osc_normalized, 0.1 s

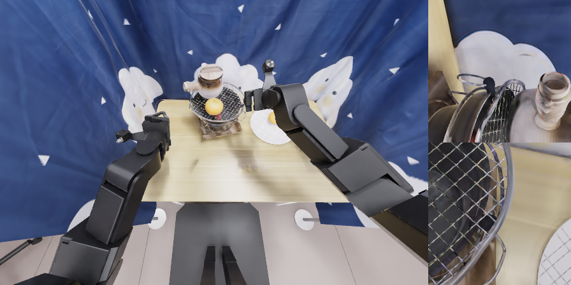R 605 -144 264, 69 14 -71, 21 -98 1, 91. L 505 195 261, 94 5 -35, 35 -16 92, 62. Base. Camera 219 23 638, 48 -1 -88, -2 -100 0

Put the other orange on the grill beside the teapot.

[0.007, -0.122, 0.001, 0.011, 0.002, -0.022, -0.89, 0.000, 0.000, 0.000, 0.000, 0.000, 0.000, -0.25, 0.000, 0.000, 0.000]
